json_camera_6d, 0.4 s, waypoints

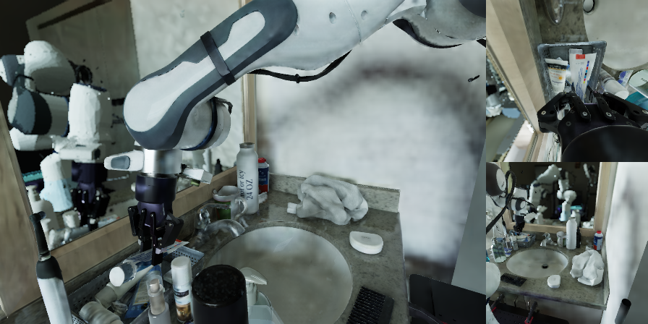R -182 186 469, -10 99 9, 85 13 -51, 31. Camera 397, -3 -97 -26
{"arm": {"position": [-0.182, 0.186, 0.469], "rotation": [0.515, -0.023, 0.857, 0.851, 0.130, -0.509], "gripper": 0.031}}

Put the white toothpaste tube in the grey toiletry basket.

{"arm": {"position": [-0.189, 0.231, 0.481], "rotation": [0.505, -0.019, 0.863, 0.856, 0.140, -0.498], "gripper": 0.000}}
